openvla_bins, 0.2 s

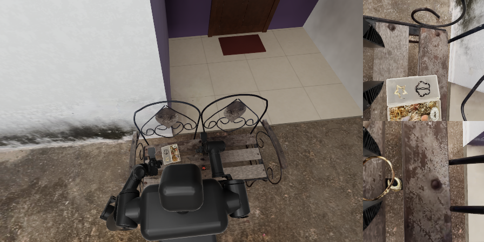R 169 253 1454, -6 28 96, 99 -7 8, 64. L -192 316 1328, -5 10 99, 99 -14 6, 52. Camera 1477, -2 -45 -89

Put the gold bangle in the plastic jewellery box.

89 135 124 133 129 140 63 111 150 96 147 126 134 143
